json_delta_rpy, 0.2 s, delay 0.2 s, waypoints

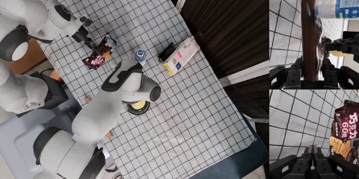R 439 112 85, -22 64 -74, -24 70 67, 1. L 398 232 95, 29 -84 -45, 15 -43 89, 28. Camera 394 -125 1347, 5 8 -100, 87 -50 0

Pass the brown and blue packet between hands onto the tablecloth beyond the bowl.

{"right": {"position": {"x": -0.7, "y": 0.6, "z": 10.2}, "rotation": {"roll": -0.1, "pitch": 0.0, "yaw": 0.1}, "grip": 0.48}, "left": {"position": {"x": 0.1, "y": -0.7, "z": 9.5}, "rotation": {"roll": -0.1, "pitch": 0.1, "yaw": -0.2}, "grip": 0.32}}
